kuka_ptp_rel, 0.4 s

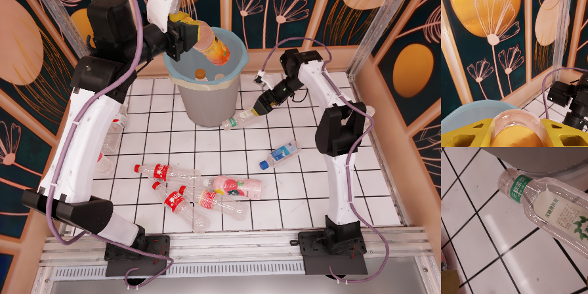R joints 12 137 130 -80 -40 -37, 449 -113 132, -7 63 -77, 72 -50 -48, 82. L joints -19 91 113 -30 24 6, 404 89 510, 72 -68 -14, -69 -72 -6, 29. Camera -107 26 855, 49 1 -87, -2 -100 -2

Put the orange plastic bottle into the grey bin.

R: PTP_REL {A1 0.53, A2 5.14, A3 6.09, A4 0.75, A5 4.80, A6 -33.34}
R: GRIP(81.1)
L: PTP_REL {A1 -1.68, A2 12.96, A3 12.62, A4 -8.61, A5 -13.65, A6 -5.56}
L: GRIP(18.3)
